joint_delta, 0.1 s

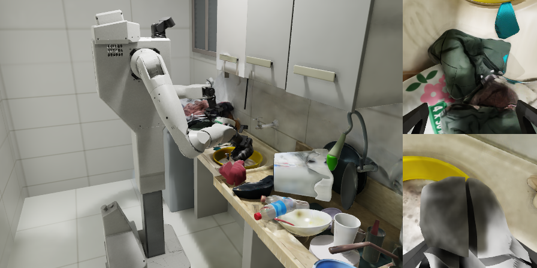R joints -14 -42 45 101 -46 -33 -22, 584 -155 80, 73 20 -65, 39 -91 15, 70. L joints 22 45 -37 -105 -43 44 79, 553 238 152, 26 0 -97, -96 -13 -26, 89. Torso joints -87. Base. Head 0 57. Camera -322 -1677 799, 35 87 -34, 93 -37 0

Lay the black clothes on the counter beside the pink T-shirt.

R500498499502500499510460 B500500500
